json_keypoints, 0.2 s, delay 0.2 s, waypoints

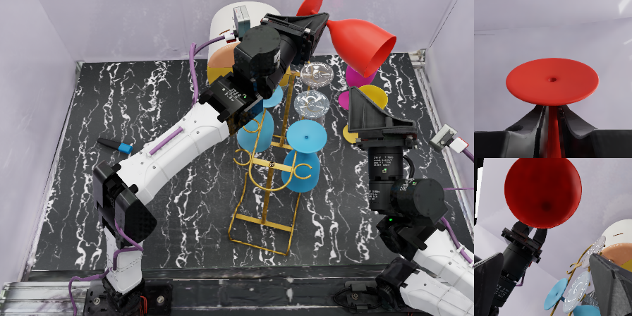R 261 -187 408, 89 -2 45, 40 -41 -82, 91. L 412 -122 458, 88 -47 6, -5 3 100, 10. Camera -173 23 951, 51 2 -86, -1 -100 -3
{"right": {"points": [153.7, -184.5, 354.7, 239.1, -164.8, 453.6, 283.1, -210.0, 362.8]}, "left": {"points": [306.7, -65.4, 450.5, 411.6, -121.4, 472.7, 413.2, -122.2, 442.8]}}

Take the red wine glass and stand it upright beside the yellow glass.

{"right": {"points": [176.0, -167.9, 369.7, 259.8, -151.1, 470.5, 305.2, -194.4, 379.0]}, "left": {"points": [307.7, -63.9, 450.5, 412.4, -120.9, 467.7, 413.5, -121.4, 447.7]}}
